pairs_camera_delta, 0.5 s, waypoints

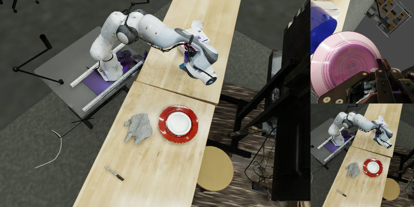R 205 -377 1249, -28 -76 58, -69 -26 -68, 4. Camera 1190, 0 -45 -89

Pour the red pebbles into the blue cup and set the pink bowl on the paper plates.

position x=-2 y=-18 z=-7 rotation rx=-10.2 ry=+0.2 rz=+0.0 grip=-4
